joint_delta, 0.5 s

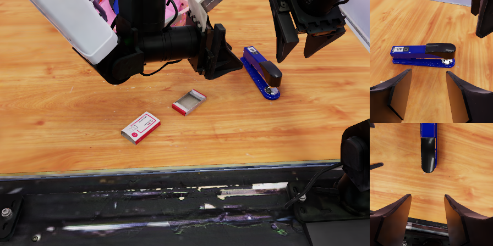R joints 14 63 50 -49 1 2, 230 -247 128, 45 10 -89, 21 -98 0, 49. L joints -52 118 53 59 22 2, 276 -149 92, 28 -95 -11, -96 -28 2, 49. Camera -218 -27 437, 68 -4 -74, -6 -100 0

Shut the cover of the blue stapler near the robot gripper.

R505502514499506504501 L500500500500500500501
